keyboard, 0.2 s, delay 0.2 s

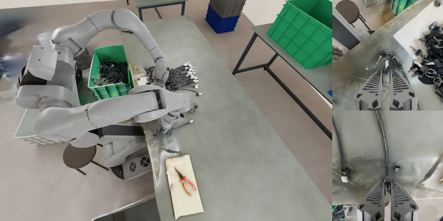R -20 927 389, -25 97 -5, 19 0 -98, 18. L -64 928 612, -10 99 4, 33 0 94, 25. Camera 949, 1 86 51, 100 -1 0

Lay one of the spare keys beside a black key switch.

R> z19 L> z15
